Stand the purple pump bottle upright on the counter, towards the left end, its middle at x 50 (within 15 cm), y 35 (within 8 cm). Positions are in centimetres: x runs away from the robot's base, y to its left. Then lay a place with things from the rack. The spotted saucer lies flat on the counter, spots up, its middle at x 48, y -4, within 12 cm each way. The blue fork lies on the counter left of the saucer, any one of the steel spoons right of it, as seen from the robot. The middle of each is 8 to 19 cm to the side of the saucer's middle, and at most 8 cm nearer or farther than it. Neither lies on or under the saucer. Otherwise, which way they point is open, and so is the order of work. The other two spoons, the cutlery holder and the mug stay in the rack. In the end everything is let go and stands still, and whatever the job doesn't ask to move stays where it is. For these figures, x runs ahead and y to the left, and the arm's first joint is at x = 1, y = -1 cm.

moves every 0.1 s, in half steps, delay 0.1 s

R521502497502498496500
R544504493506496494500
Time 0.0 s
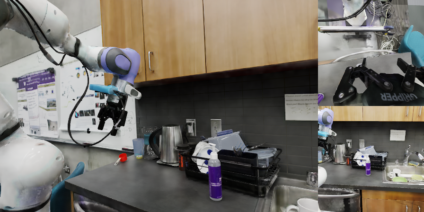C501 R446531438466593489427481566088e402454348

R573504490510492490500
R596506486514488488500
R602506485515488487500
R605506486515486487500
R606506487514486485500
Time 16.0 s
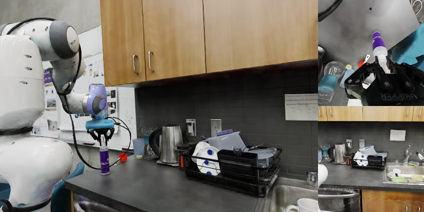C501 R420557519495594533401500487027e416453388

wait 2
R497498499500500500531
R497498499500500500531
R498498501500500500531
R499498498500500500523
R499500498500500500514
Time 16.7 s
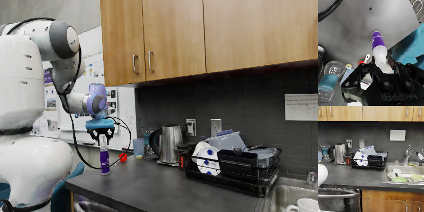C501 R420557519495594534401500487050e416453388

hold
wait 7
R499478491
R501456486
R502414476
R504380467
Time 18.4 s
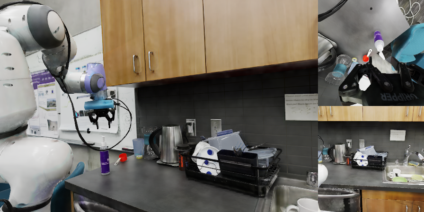C501 R425532511498594534401502487059e414450373

R568508470500486500500
R565514469500486500500
R566512467502484499500
R577508461503484501500
R563504466503486501500
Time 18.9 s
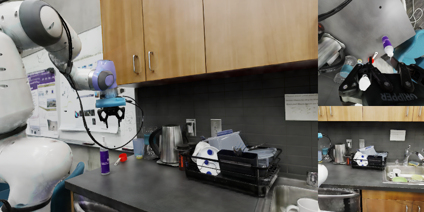C501 R439531506498594533402504482059e415450370

R565502465503486501500
R567502464503484501500
R577504461502484499500
R562504467503486501500
R563504466503486501500
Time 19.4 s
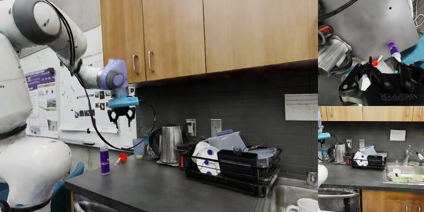C501 R454532500498594534403506476059e416450367

R565504465504484500500
R575504462503484498500
R560504468504486500500
R563504468503486501500
R566504467503484501500
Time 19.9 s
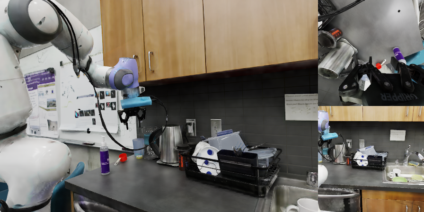C501 R467533494498594534405508471059e417450366

R577504465504484500500
R563500473504486500500
R567500475504486500500
R569500476503484498500
R582502474503484498500
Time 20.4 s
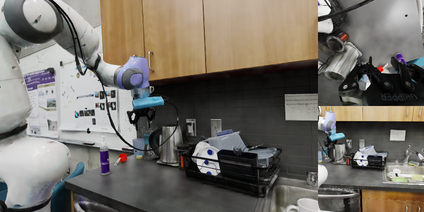C501 R480534487498594535407510466059e419450365

R568500482503486501500
R573502483503486501500
R579502485502484499500
R591504482503484498500
R576502491503486498500
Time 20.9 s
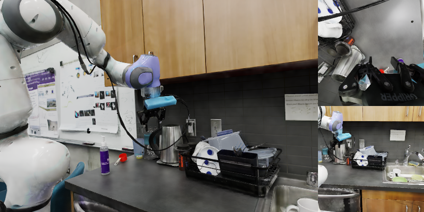C501 R492534481497594535409512460059e421451366

R579504489503486498500
R583504487503484498500
R594504483503484498500
R579502489502486499500
R582506490502486499500
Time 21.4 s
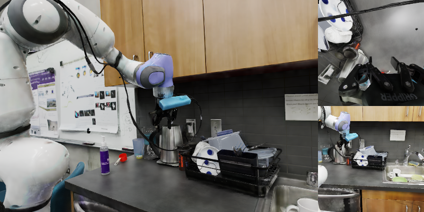C501 R504535476497593536411514456059e424451369

R587508494503484498500
R596512491503484498500
R582510494503486498500
R587514498502486496500
R591518501504484495500
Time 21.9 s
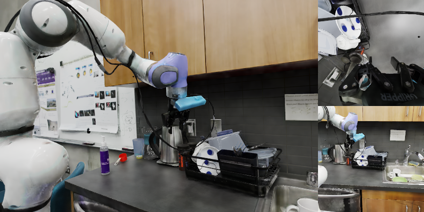C501 R519536470497593536414516451059e429452375

R602522501504482495500
R584520502503486498500
R589526506502486496500
R592530512502484496500
R601534511504482495500
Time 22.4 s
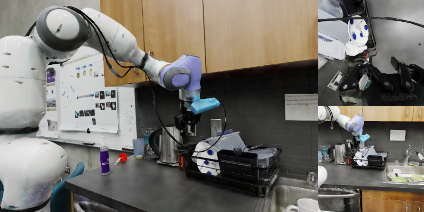C501 R532540468496593536418518446059e435454383

R587528510502486496500
R590534513502486496500
R588534516504484495500
R587534519505484497500
R582534518505486497500
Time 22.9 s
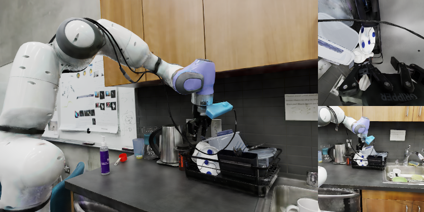C501 R545545468496593536422520441059e442459391

R566526518505488497500
R557522518505488497500
R549518520505488497500
R545514518505490497500
R541514518506490499500
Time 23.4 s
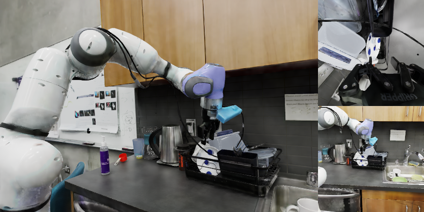C501 R554549468496593536424521438059e449464397

R537514516506490499500
R536514514506490499500
R536514514506492499500
R534514515506492499500
R528510516506492499500
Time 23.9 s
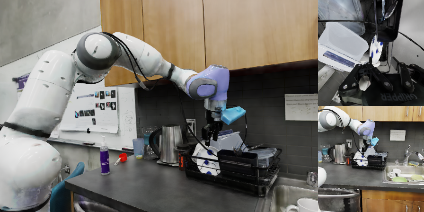C501 R558551468496593536426521437059e451467399

R522508515506492499500
R518506515506492499500
R515504514507494500500
R514504513505494501500
R514504513505494501500
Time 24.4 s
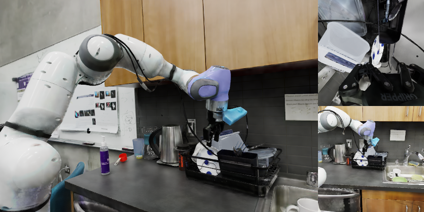C501 R559552469496593536426522436059e453468400

R514506508504494500500
R510506506
R505504504
hold
R498496501
